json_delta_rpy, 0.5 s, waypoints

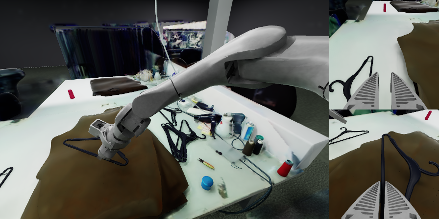R 291 303 175, 28 57 -77, 94 -34 10, 10. L 198 724 166, 67 22 -71, 31 -95 0, 33. Base. Camera -120 23 649, 87 -1 -50, -1 -100 0

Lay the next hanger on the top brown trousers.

{"right": {"position": {"x": -16.5, "y": 9.3, "z": -3.6}, "rotation": {"roll": -0.5, "pitch": -0.3, "yaw": 2.8}, "grip": 0.00}, "left": {"position": {"x": 0.2, "y": 0.2, "z": 0.1}, "grip": 0.28}}
